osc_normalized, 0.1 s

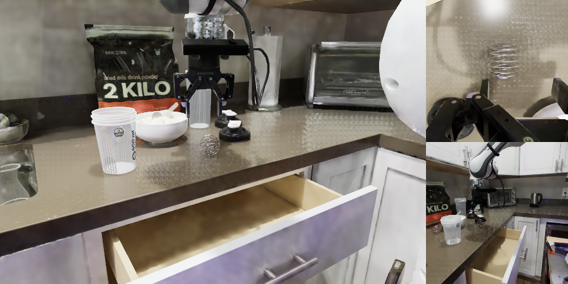R 578 -61 105, 2 0 -100, 32 95 1, 74. Camera -47 286 268, 82 -49 -31, -51 -86 0

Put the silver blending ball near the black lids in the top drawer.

[0.001, 0.003, -0.003, 0.005, 0.006, -0.002, -0.67]
